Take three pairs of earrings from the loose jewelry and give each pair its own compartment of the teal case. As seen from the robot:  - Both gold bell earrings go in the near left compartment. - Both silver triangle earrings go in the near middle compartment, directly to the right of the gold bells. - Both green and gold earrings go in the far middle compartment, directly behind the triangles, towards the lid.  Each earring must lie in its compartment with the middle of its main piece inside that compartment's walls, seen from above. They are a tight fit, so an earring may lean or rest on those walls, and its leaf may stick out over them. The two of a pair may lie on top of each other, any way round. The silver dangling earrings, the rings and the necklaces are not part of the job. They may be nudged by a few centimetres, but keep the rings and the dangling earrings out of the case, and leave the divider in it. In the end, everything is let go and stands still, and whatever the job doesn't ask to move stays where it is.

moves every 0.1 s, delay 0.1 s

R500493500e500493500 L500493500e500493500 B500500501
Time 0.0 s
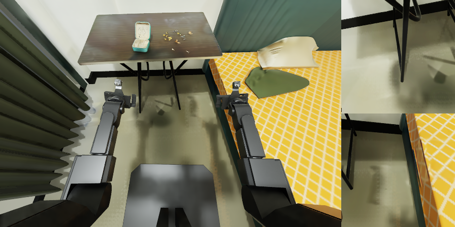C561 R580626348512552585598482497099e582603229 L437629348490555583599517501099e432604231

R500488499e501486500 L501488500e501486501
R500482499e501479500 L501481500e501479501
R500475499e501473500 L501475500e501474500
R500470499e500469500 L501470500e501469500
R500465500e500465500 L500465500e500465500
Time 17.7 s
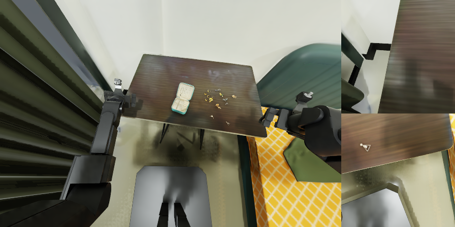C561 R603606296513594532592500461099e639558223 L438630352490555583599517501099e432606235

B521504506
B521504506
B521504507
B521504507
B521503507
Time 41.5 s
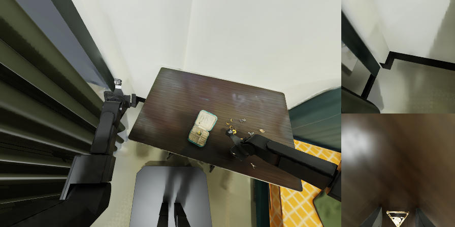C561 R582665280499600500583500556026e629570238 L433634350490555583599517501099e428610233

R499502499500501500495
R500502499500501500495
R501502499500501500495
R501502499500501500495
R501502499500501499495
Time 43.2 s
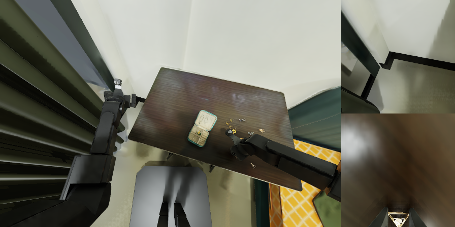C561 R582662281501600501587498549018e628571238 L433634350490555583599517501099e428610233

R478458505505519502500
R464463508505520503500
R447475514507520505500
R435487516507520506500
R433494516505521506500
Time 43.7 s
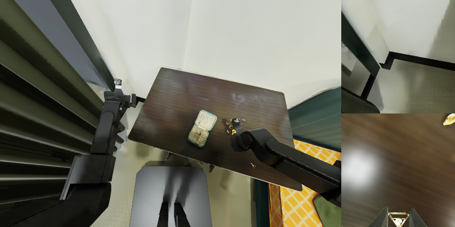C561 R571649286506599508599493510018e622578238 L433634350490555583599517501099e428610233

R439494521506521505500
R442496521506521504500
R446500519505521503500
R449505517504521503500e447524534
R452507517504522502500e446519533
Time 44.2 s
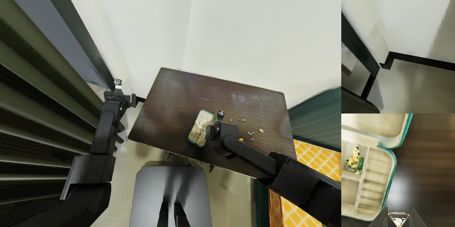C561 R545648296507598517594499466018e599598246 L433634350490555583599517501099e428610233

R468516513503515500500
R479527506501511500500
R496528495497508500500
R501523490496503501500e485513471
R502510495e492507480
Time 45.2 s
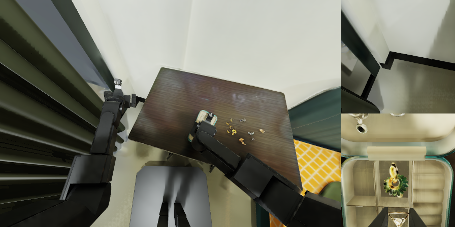C561 R537658301511598519587500451018e581607245 L433634350490555583599517501099e428610233

R497500497
R498500498
R499500498
R499500498
hold
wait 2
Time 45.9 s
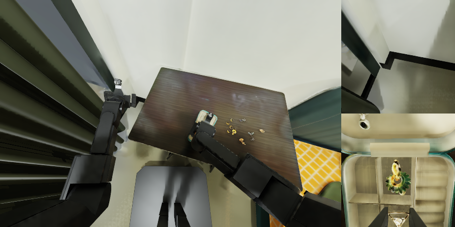C561 R536658300510598519587500451018e580607245 L433634350490555583599517501099e428610233

hold
R500499500500500500514
R500499500500500500507
hold
Re498501495
Re498501495
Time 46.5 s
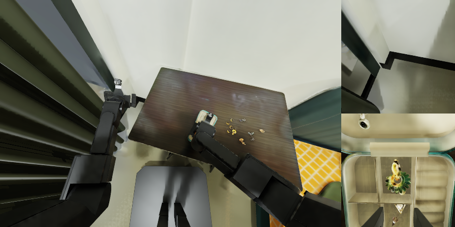C561 R536658300510598519588500452025e580607245 L433634350490555583599517501099e428610233

hold
R503499502
R504499503
R503499503
R502499501
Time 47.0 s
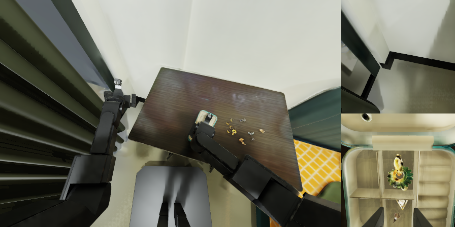C561 R536658300510598518587500451025e580608244 L433634350490555583599517501099e428610233

hold
hold
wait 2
R501491500
R502482500
R513475495500491500510
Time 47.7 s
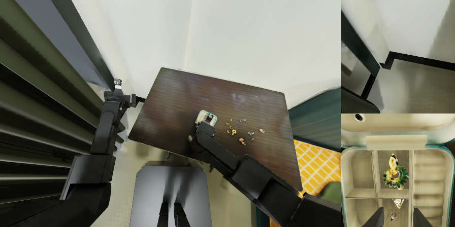C561 R535657297510598515586499449025e584606243 L433634350490555583599517501099e428610233

R528469494500483500510e549478502
R550477484499480499507e564472484
R554486476499479500500
R558492467497480500500
R559493467496480499500
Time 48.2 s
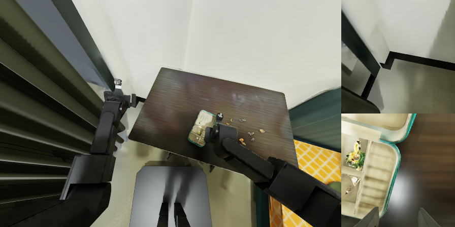C561 R558646285504599513598499482034e609589235 L436630348490555583599517501099e431606230

R558491472497480499500e560445475
R559492471497480499500e556438479
R561492471497479497500
R560494469496480497500
R559495469495479498500
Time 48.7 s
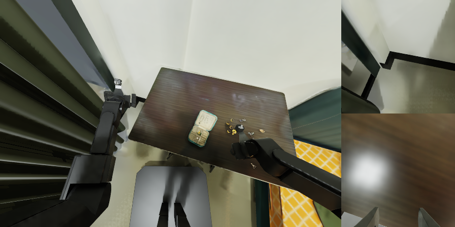C561 R583645272498600509598500521034e634563223 L436630348490555583599517501099e431606230

R562496469495479497500
R566504470495481495500
R563510470494481495500
R542523479494487496500
R526533486495494496500
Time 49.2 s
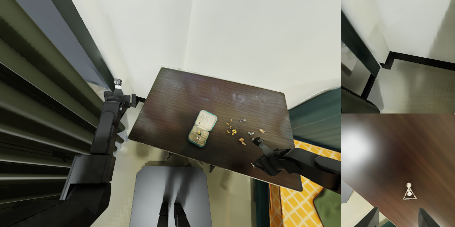C561 R608648260499600503584500554034e643543222 L436630348490555583599517501099e431606230

R507529495
R497520500
R499507501
R501502502
hold
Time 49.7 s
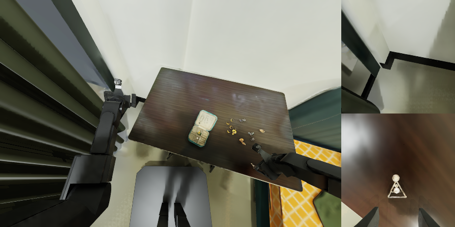C561 R610656258500600500584500554034e642547222 L436630348490555583599517501099e431606230

R498500501
R498500501
R498500501
R498500501
hold
hold
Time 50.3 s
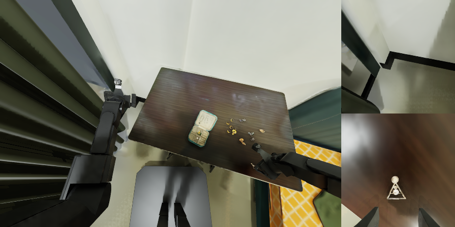C561 R609656258500600500584500555034e642547222 L436630348490555583599517501099e431606230

hold
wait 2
R498502499500498500500
R497504499500496500500
R496507499
R499508499
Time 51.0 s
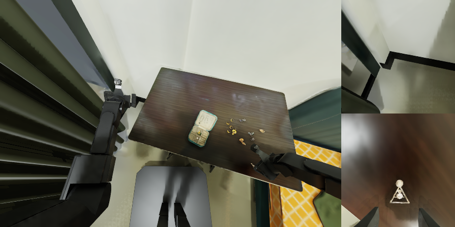C561 R608658258500600500582500558034e641549223 L436630348490555583599517501099e431606230

R501507499
R501505499
R501503500
R500503500
R500502500
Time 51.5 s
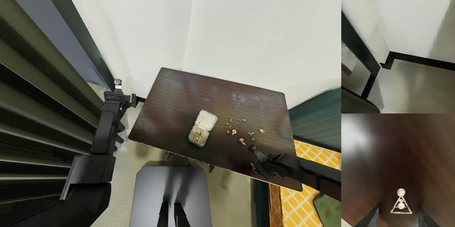C561 R608661258500600500582500557034e641551223 L436630348490555583599517501099e431606230

R501502500
R500502500
R500502500
R500502499500500500495
R500503499500500500495
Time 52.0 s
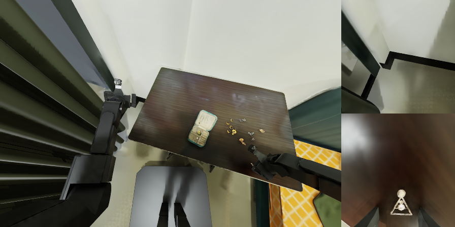C561 R608661258499600500581500558034e641551223 L436630348490555583599517501099e431606230

R500503499500501500495
R500500498500501500495
R500500498500501500495
R500500498500501500495
R501500499500501500495
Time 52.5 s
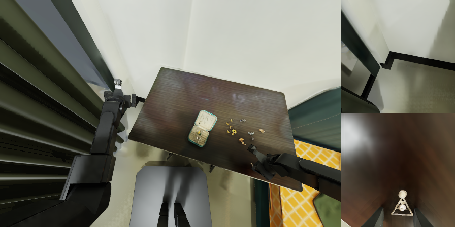C561 R605665262499600500581501559025e637556226 L433634350490555583599517501099e428610233

R501500499500501500495
R501500498500501499495
R502500498500501499495
R502500499500501500495
R503500500500501500495
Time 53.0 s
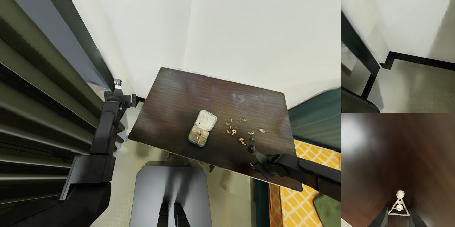C561 R604665261499600500581501559018e637556226 L433634350490555583599517501099e428610233

R503500499500501499495
R503500498500501499495
R503500498500501499509
R503500498
R503500499
